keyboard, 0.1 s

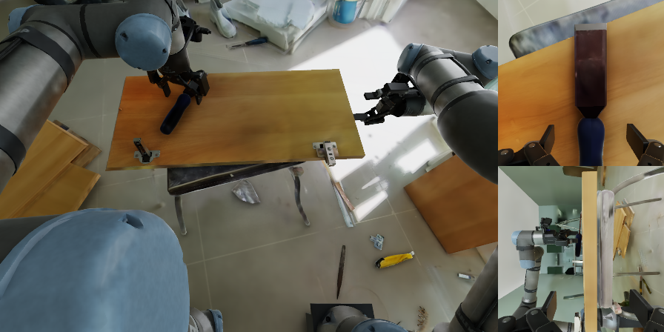R 314 558 468, -99 1 -11, 1 100 -1, 87. L -169 531 469, 0 100 0, 96 0 -29, 87. Camera 1027, 1 89 45, 100 -1 0

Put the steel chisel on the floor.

L> f1 x4
